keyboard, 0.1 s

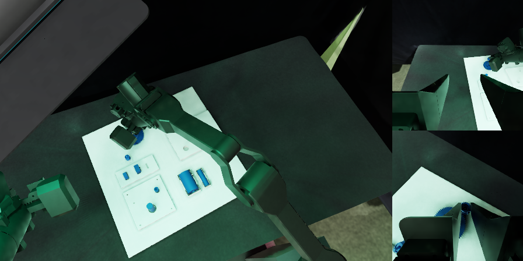R -212 707 377, -56 77 31, 49 1 87, 11. L -314 475 115, -27 66 70, 93 -1 36, 50. Camera 757, -2 90 43, 100 2 0

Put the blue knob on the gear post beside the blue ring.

R> f1 x11 L> x1
